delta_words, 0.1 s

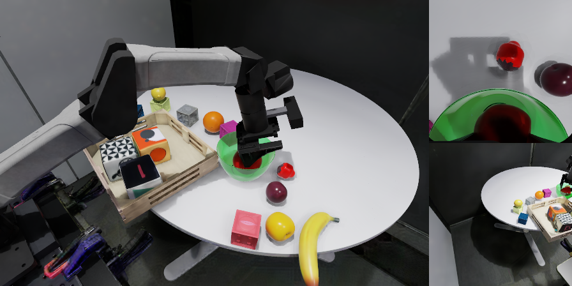R 82 422 440, 28 96 0, -6 1 -100, 65. Camera 484, 0 65 76, 100 0 0

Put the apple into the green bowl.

R left 5 down 2 tipleft 1 close 7
